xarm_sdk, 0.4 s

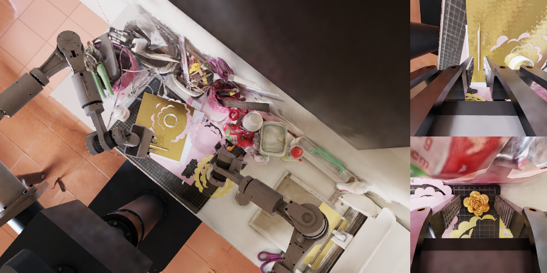R 431 -129 22, 35 1 -94, 0 -100 -1, 60. L 261 111 76, 4 -10 -99, 91 40 -1, 18. Camera 341 -69 1247, 6 5 -100, 63 -77 0
right.set_servo_cartesian([431.1, -128.8, 22.2, -179.5, -20.3, -0.3])
right.set_gripper_position(637)
left.set_servo_cartesian([260.9, 110.9, 75.8, -179.6, 6.4, 113.9])
left.set_gripper_position(186)

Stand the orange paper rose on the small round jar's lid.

right.set_servo_cartesian([431.6, -128.8, 19.4, -179.5, -20.2, -0.2])
right.set_gripper_position(562)
left.set_servo_cartesian([260.8, 111.0, 75.7, -179.6, 6.3, 113.9])
left.set_gripper_position(207)
